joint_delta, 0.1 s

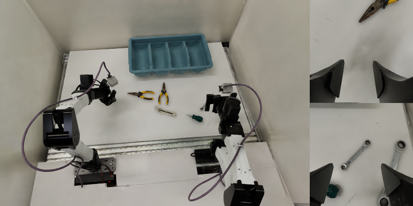R joints -9 30 19 -12 -3 -6, 252 -338 147, 92 -8 -39, -6 -100 7, 85. L joints -1 93 52 -13 36 42, 368 216 84, 46 -60 -66, -82 -57 -5, 54. Camera -179 10 979, 47 -3 -88, -9 -100 -1

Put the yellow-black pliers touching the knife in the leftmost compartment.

L487665711304671741499
